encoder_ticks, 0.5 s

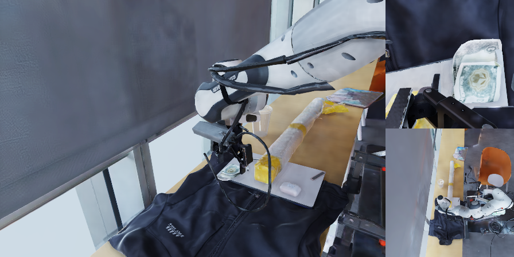R joints 42 81 -57 -81 74 120 68, 684 0 53, -1 0 -100, 98 -19 -1, 87. Camera 338 604 514, 58 -71 -41, -79 -60 -7
2529,2975,1399,1122,2890,3419,2825,87

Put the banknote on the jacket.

2505,2991,1426,1153,2883,3450,2835,87
